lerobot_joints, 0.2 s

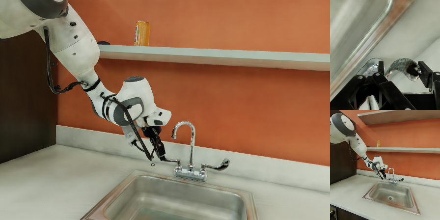R joints 20 44 -29 -103 35 167 20, 748 -122 90, 44 -18 -88, 73 64 23, 50. Camera -79 -378 402, 95 28 -15, 30 -95 7
{"j1.pos": 20.2, "j2.pos": 43.5, "j3.pos": -28.6, "j4.pos": -103.1, "j5.pos": 34.9, "j6.pos": 167.4, "j7.pos": 20.2, "grip.pos": 60}

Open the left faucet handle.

{"j1.pos": 14.0, "j2.pos": 38.9, "j3.pos": -23.1, "j4.pos": -108.6, "j5.pos": 34.9, "j6.pos": 171.0, "j7.pos": 9.0, "grip.pos": 59}
